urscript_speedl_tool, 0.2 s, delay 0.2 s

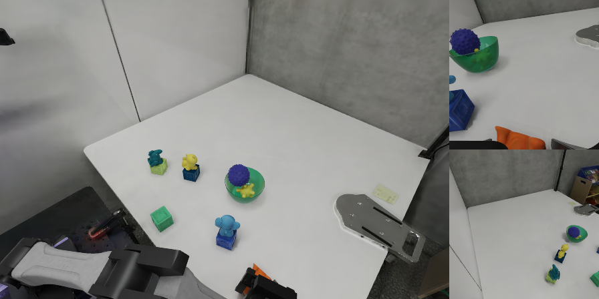R 114 710 212, 31 28 91, 91 19 -37, 74. Camera 741, 1 69 73, 100 -1 0

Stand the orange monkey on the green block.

speedl(in_tool([0.000, 0.000, 0.000, 0.00, 0.00, 0.00]), a=5)
rq_move(0)
